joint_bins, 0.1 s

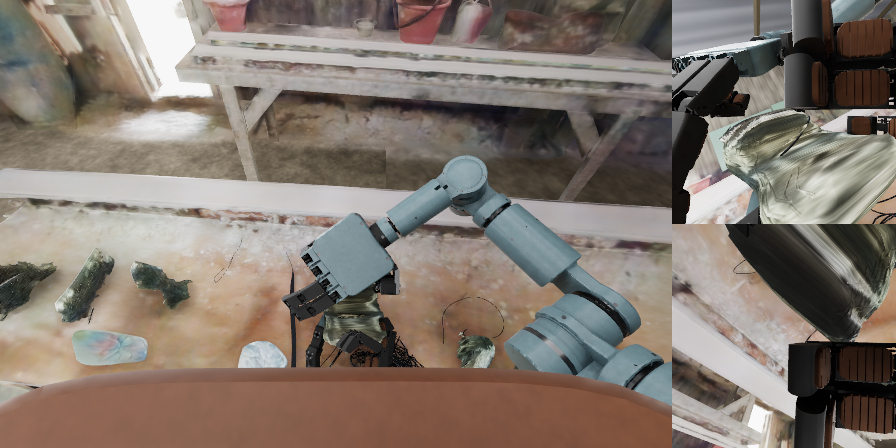R joints 153 -110 59 32 -101 84 -124, 377 -16 148, 64 -8 -77, 11 -98 19, 143, tips -78 -44 123, -125 -203 92, -99 -215 88, -14 -82 62, 6 -92 53. L joints -78 -91 -56 89 -68 -43 21, 301 -33 100, 96 2 27, 1 -100 2, 90, tips -80 60 117, -95 166 113, -65 165 113, -12 82 60, 8 92 52. Torso joints 171. Base. Head 0 50. Camera 59 -1 679, 64 0 -77, 0 -100 0

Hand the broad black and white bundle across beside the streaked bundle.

128 131 117 127 141 125 127 255 128 128 128 128 128 128 128 128 128 128 128 128 128 128 128 128 128 128 128 128 128 128 72 128 128 128 128 128 128 128 128 128 128 128 128 128 128 128 128 128 128 128 128 128
